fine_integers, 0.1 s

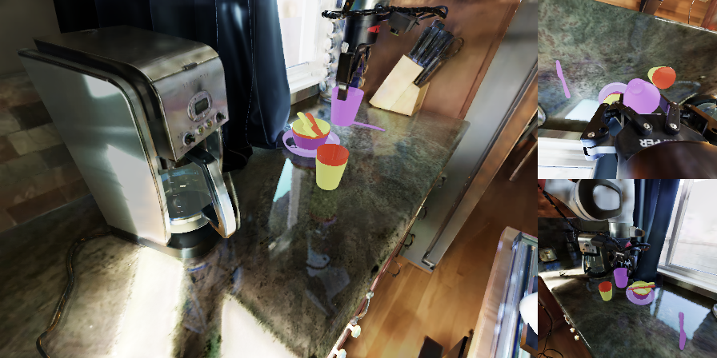R 539 -82 209, 1 3 -100, -17 98 3, 76. Camera 242 518 426, 55 -58 -60, -73 -68 0
53899,-8244,20917,-2729,31166,484,7625

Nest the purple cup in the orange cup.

51865,-4938,21412,-2586,31321,58,3674
